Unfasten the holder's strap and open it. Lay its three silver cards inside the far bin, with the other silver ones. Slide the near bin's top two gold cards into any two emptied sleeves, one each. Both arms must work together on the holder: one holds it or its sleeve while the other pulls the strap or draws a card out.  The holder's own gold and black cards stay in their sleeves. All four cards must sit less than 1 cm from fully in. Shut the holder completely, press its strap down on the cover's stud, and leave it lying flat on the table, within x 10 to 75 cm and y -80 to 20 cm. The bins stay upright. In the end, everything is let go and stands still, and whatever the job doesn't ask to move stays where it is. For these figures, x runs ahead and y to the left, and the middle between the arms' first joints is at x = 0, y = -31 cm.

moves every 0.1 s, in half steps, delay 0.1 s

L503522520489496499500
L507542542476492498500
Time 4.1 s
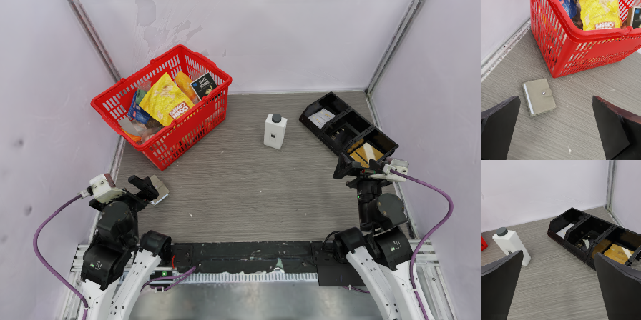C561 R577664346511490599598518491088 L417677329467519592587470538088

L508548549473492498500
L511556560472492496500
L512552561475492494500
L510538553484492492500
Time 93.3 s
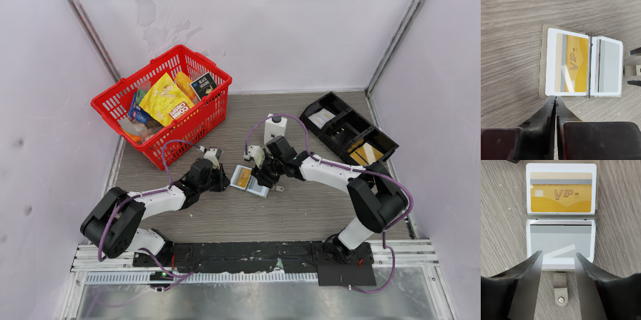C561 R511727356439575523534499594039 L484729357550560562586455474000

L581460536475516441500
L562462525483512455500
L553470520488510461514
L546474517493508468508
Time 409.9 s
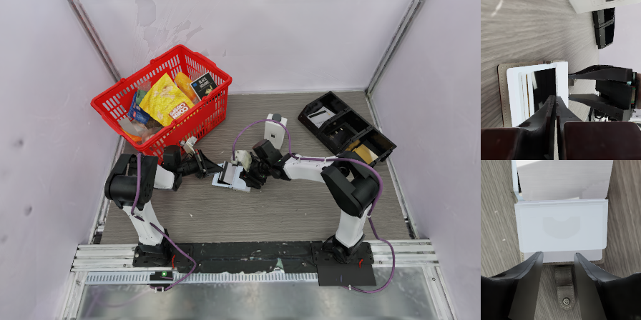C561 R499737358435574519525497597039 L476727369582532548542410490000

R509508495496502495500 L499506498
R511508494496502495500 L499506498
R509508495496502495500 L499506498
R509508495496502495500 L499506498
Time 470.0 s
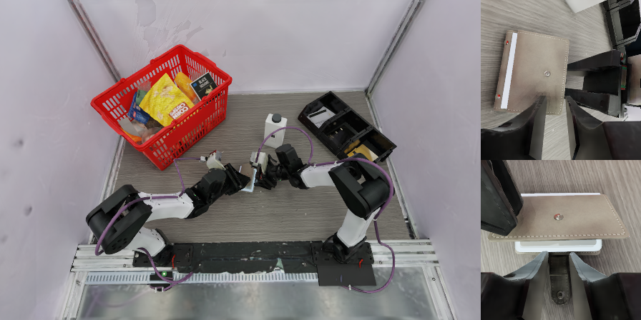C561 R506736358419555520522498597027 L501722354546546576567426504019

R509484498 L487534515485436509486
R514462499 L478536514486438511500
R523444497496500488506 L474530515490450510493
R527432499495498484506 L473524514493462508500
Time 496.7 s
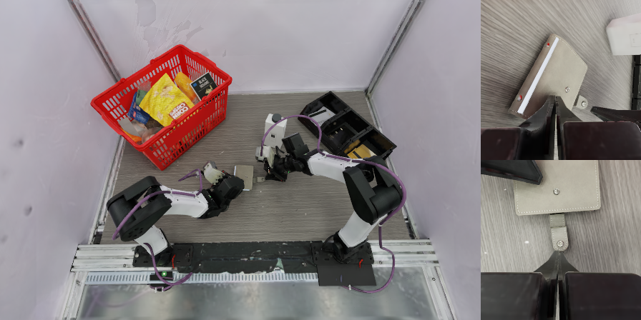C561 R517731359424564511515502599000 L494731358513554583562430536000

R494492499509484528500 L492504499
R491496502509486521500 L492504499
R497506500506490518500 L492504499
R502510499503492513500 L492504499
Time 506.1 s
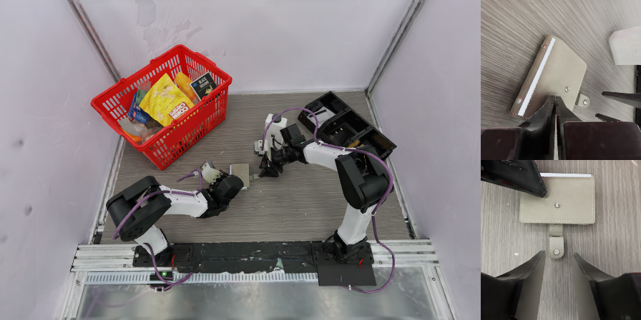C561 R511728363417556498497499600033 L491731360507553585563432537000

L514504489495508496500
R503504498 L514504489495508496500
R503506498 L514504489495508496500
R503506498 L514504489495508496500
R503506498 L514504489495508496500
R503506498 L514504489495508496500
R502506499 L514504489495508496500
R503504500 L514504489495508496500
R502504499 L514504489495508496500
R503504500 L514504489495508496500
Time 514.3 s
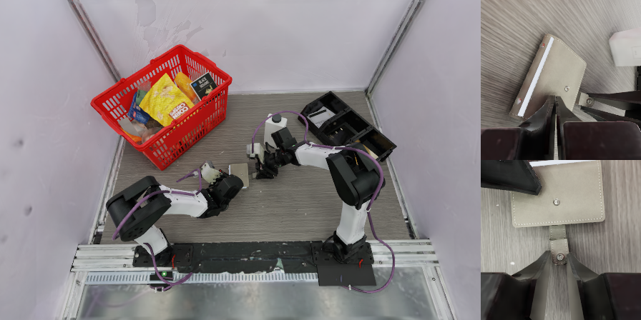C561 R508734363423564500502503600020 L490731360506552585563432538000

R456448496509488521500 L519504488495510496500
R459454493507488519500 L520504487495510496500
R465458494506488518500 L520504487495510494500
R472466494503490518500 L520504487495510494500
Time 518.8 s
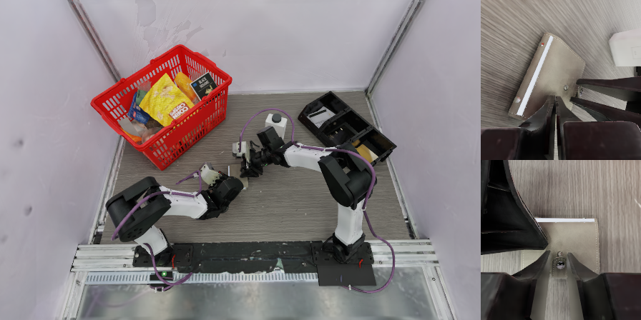C561 R493728361417555496495500600020 L490731359505552585562431538000

R506506505 L518508481493510498500
R506504505 L518510474493510498500
R505504506 L517512469493510498500
R505504506 L517512469493510498500
R506504505 L515514463493510498500
R506504505 L514516459493510498500
R506504505 L513516462493512498500
R506504505 L515516463492512499500
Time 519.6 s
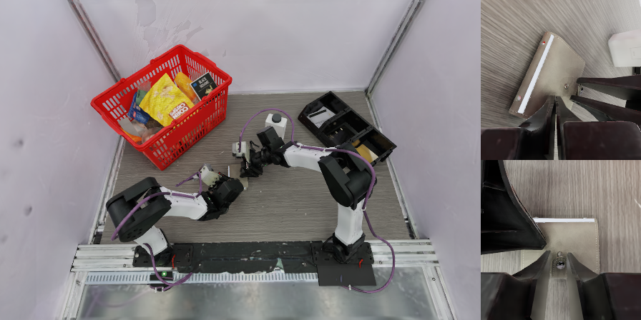C561 R492728361417555496495500600020 L490731358505550586561430537000

R506504505 L514516466490514500500
R505504504 L516516468490514500500
R505504504 L516516468490514500500
R505504504 L514516469490514500500
R505504504 L516514468490514500500
R505504504 L516514468490514500500
R504504502 L516516468488514501500
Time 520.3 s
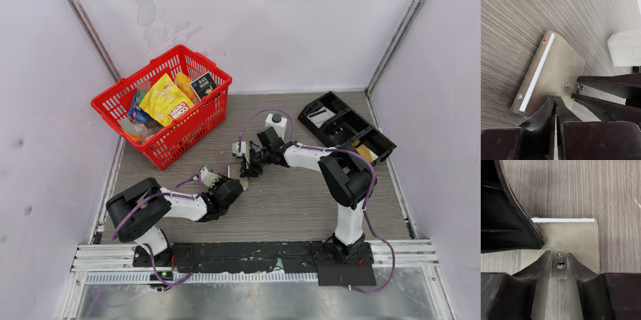C561 R492728361417555496495500600020 L490731358505550586560429537000

R503504500 L514516469488514501500
L516516468488514501500
L516516468488514501500
L516516468488514501500
L516514468488514501500
L518514474490514500500
L517514479488514501500
R497504500 L518514478490514500500
R490506497 L518514478490514500500
R487508500 L522514476490514500500
R486512501 L520514477490514500500
R481514502 L520514477490514500500
R484512502 L518514478490514500500
R488508501 L520514477490514500500
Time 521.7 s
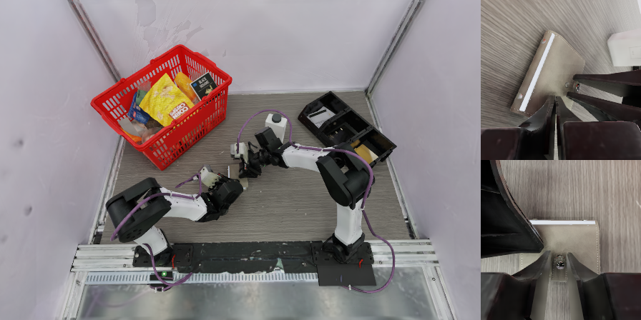C561 R491730361417556496495499600020 L490731358505550586560429537000

R494504502 L520514477490514500500
R496500501 L520514477490514500500
R496498501 L520514477490514500500
R497496500 L520514477490514500500
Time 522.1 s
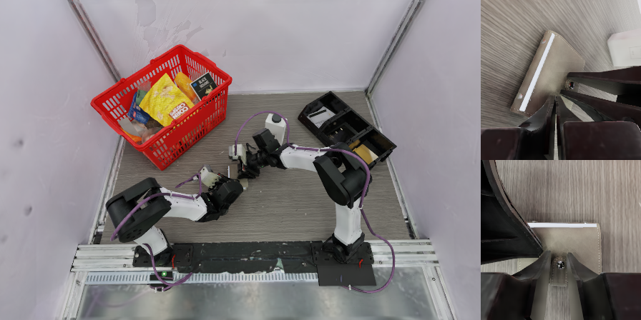C561 R490731361418557497495498600020 L490731358505550586560429537000

R497496500 L520514477490514500500
R497496500 L520514477490514500500
R497496500 L520514477488514501500
R497496500 L520514477490514500500
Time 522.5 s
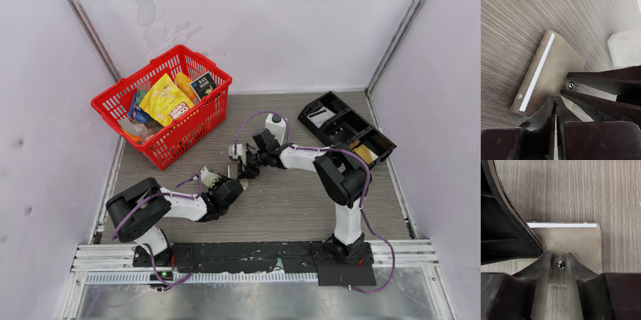C561 R490731361418557497495499600020 L490731358505550586560429537000

R497496500 L520514477490514500500
R497496500 L520514477490514500500
R497496500 L520514477490514500500
R497496500 L520514477490514500500
R497496500 L520514477490514500500
R497496500 L520514477488514501500
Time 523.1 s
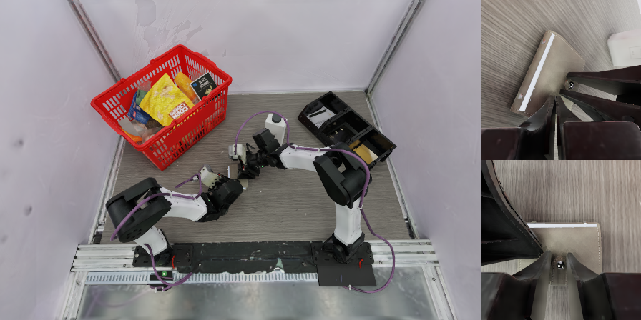C561 R490731361418557497496499600020 L490731358505550586560429537000

R497496500 L520514477490514500500
R497496500 L520514477490514500500
R497496500 L520514477490514500500
R497496500 L520514477488514501500
R497496500 L520514477490514500500
R497496500 L520514477490514500500
R494498499 L520514477490514500500
R492498499 L520514477490514500500
R492502499 L520514477490514500500
R492506499 L520514477490514500500
R492506499 L520514477490514500500
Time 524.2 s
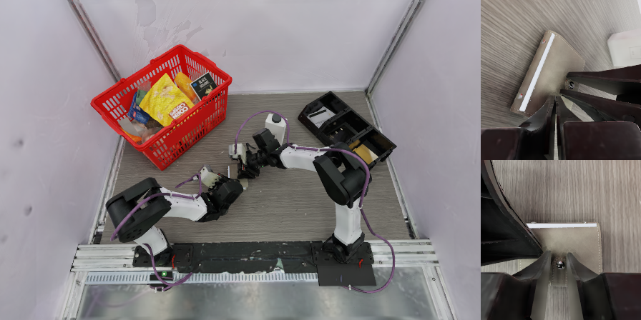C561 R490731361418557497496500600020 L490731358505550586560429537000

R492506499 L520514477488514501500
R492506499 L520514477490514500500
R493506501 L520514477490514500500
R493506501 L520514477490514500500
R494506502 L520514477490514500500
R493506501 L518514478490514500500
R493506501 L520514477490514500500
R493506501 L520514477490514500500
R494506502 L520514477490514500500
R494506502 L520514477488514501500
R494502502 L520514477490514500500
R493498501 L520514477490514500500
R493494501 L520514477490514500500
R493492501 L520514477490514500500
R494492502 L520514477490514500500
R494492502 L520514477490514500500
R493492501 L520514477490514500500
R493492501 L520514477490514500500
R493492501 L520514477490514500500
R494492502 L518514478490514500500
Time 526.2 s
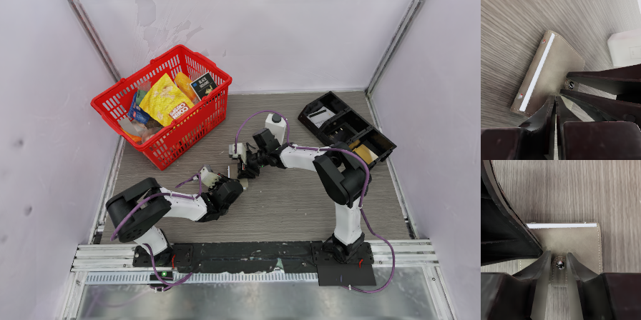C561 R490731361418557496496501600020 L490731358505550586560429537000

R494492502 L520514477490514500500
R494492502 L520514477490514500500
R494492502 L520514477490514500500
R494494502 L520514477490514500500
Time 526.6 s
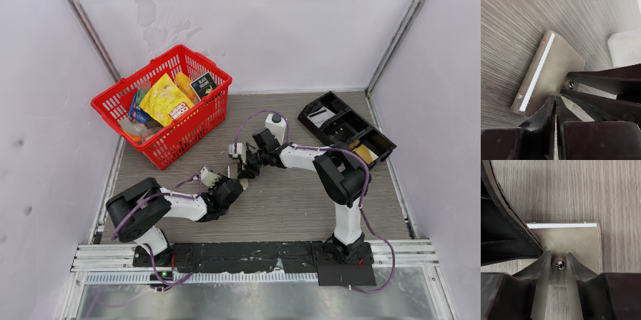C561 R490731361418557496497501600020 L490731358505550586560429537000

R497490502 L520514477490514500500
R501488504 L520514477490514500500
R504486505 L520514477488514501500
R504484505 L520514477490514500500
R504484505 L520514477490514500500
R504486505 L520514477490514500500
R504486505 L520514477488514501500
R504486505 L520514477490514500500
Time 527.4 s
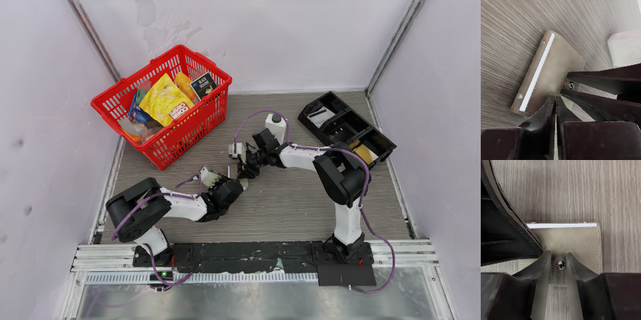C561 R490731361418557496496501600020 L490731358505550586560429537000

R504486505 L520514477490514500500
R502486503 L520514477490514500500
R501486502 L520514477490514500500
R501488502 L520514477490514500500
R501488502 L520514477490514500500
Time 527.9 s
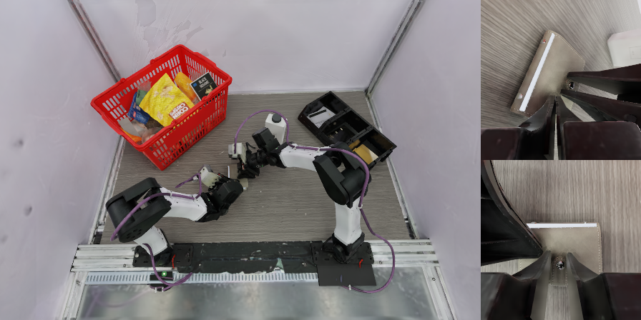C561 R490731361418557496496501600020 L490731358505550586560429537000

R501488502 L520514477490514500500
R500490500 L520514477488514501500
R500492500 L520514477490514500500
R500492500 L520514477490514500500
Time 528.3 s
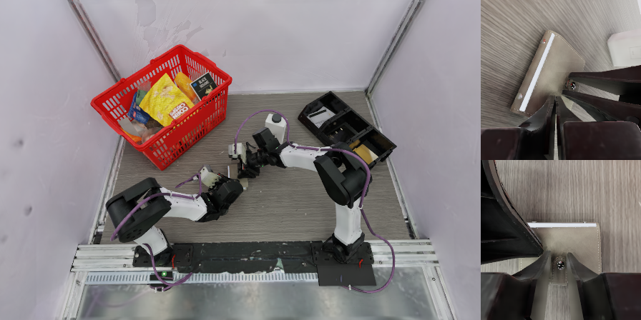C561 R490730361418557496495500600020 L490731358505550586560429537000

R500496500 L520514477490514500500
L520516477488514501500
L520516477488514501500
L522516476488514501500
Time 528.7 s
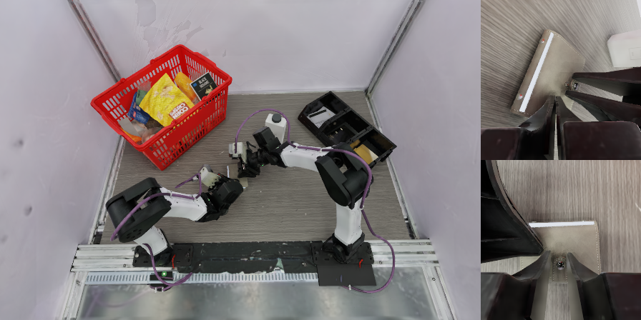C561 R490729362418557497495499600020 L490731358505550587560429537000

R499504498 L522516476488514501500
R499504498 L522516476488514501500
R499504498 L520516477488514501500
R499504498 L520516477488514501500
R493506498 L520516477488514501500
R489508496 L520516477488514501500
R486510495 L520516477488514501500
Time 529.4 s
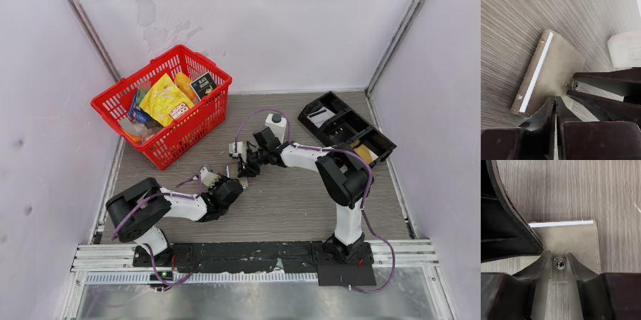C561 R490729362418557497496499600020 L489731358505550587560429537000

R488514497 L522516476488514501500
R489514499 L522516476488516501500
R498524494497502492506 L523514477490514500500
R509536485490502487500 L521514478490514500500
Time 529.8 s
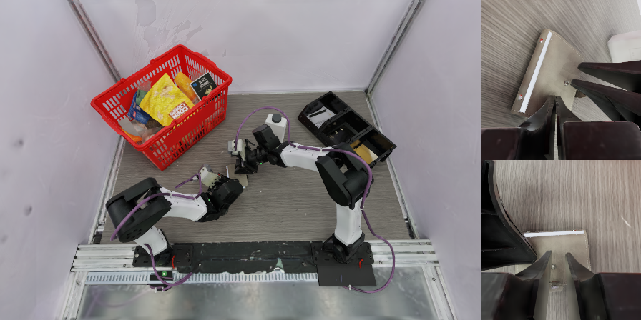C561 R486725365414551500495493600017 L489731358505550587560430537000

R500500500500500500500 L522514476490514500500
R500500500500500500507 L523516477490514500500
R502504499 L521514478490514500500
R507520489494502492500 L521514478490514500500
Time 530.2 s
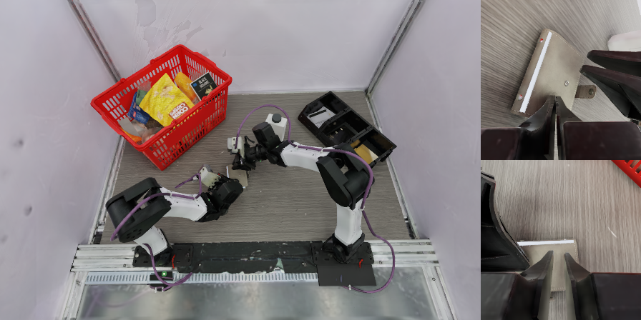C561 R484720367411545501495487599012 L489731358505550587560430537000

R513538485487502487514 L522516476490514500500
R518550481485502484500 L523514477490514500500
R521552481484504482496 L521514478490514500500
R520552480484504482492 L521514478490514500500
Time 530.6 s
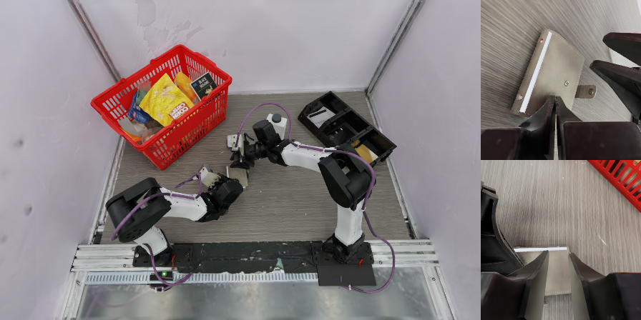C561 R483718367410543502495485599022 L489731358505550587560430537000

R520552480484504482492 L523516477490514500500
R522550483484504482500 L522516476490514500500
R521548484485504484500 L521514478490514500500
R517544487487504487500 L521516478490514500500
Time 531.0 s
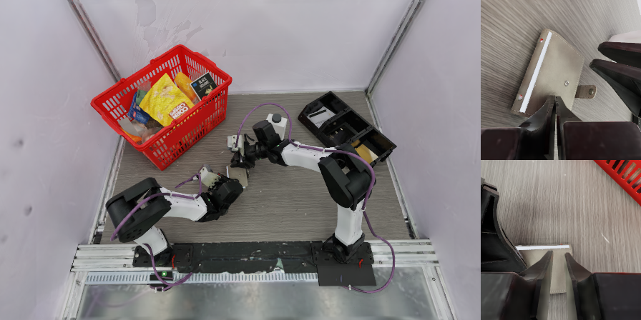C561 R484720366411546501495488599015 L489731358505550587560430537000

R513536490491502489500 L521514478490514500500
R509528493494502492500 L523514477490514500500
R505518494496500495500 L522516476490514500500
R502508496 L523514477490514500500
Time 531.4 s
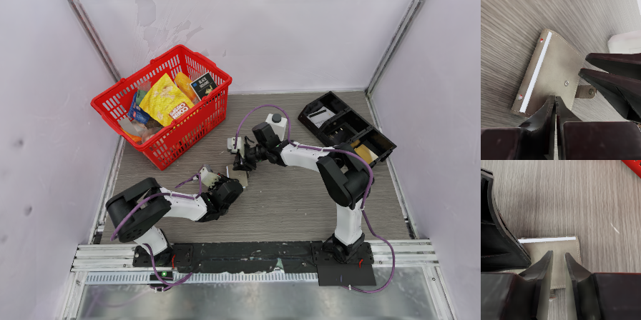C561 R486724365413550501496492600015 L489731358505550587560430537000

L521514478490514500500
L521514478490514500500
L522516476490514500500
L522516476490514500500
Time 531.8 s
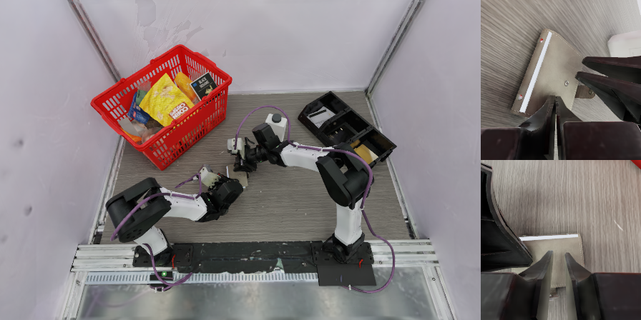C561 R486724365414551500496492600015 L489731358505550587560430537000

R497498500 L521514478490514500500
L520516477490514500500
R497496500 L520516477490514500500
R497496502 L522516476490514500500
R497496502 L523514477490514500500
R497496502 L521514478490514500500
R513476497500496490493 L521516478490514500500
R529458492497494477493 L522516476490514500500
R558458493496492462494 L523516477490514500500
